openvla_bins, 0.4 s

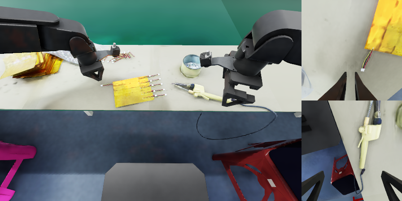R 220 -33 390, -1 50 86, 28 -83 48, 99. L -200 -90 511, 2 49 87, 42 79 -45, 14. Base. Camera 426, 0 -50 -86

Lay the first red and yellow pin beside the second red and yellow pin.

128 128 128 128 128 128 254 124 101 141 128 97 80 34 128 128 128
